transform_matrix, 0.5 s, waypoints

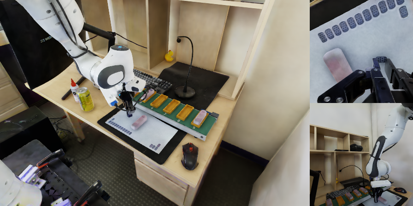R 523 9 36, 1 1 -100, 44 90 2, 16. Camera 86 -468 632, 62 45 -64, 58 -81 -1
matrix: -0.900 0.436 0.012 0.523 0.436 0.900 0.012 0.009 -0.006 0.016 -1.000 0.036; gripper: 0.016

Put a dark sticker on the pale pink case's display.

matrix: -0.989 0.147 -0.005 0.539 0.147 0.989 -0.002 -0.033 0.005 -0.002 -1.000 0.062; gripper: 0.000
